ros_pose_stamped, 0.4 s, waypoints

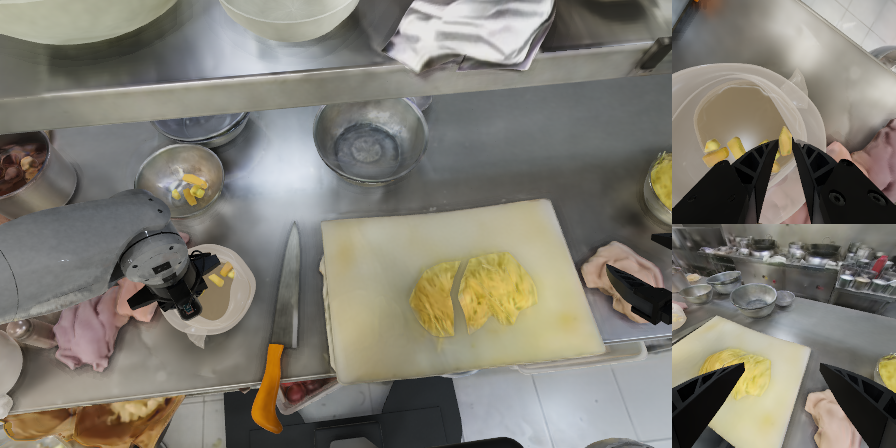R 259 -411 227, 75 32 -58, 40 -92 1, 89. L 332 274 35, -5 10 -99, -46 88 12, 27. Camera 110 29 773, 42 -5 -91, -12 -99 0
right_pose: {position: {x: 0.2588, y: -0.4108, z: 0.2270}, orientation: {x: -0.870, y: -0.181, z: -0.449, w: 0.090}}
right_gripper: {position: 0.0892}
left_pose: {position: {x: 0.3324, y: 0.2743, z: 0.0347}, orientation: {x: 0.240, y: -0.969, z: -0.057, w: 0.013}}
left_gripper: {position: 0.0266}

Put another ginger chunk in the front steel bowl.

left_pose: {position: {x: 0.3304, y: 0.2764, z: 0.0171}, orientation: {x: 0.239, y: -0.969, z: -0.057, w: 0.014}}
left_gripper: {position: 0.0000}
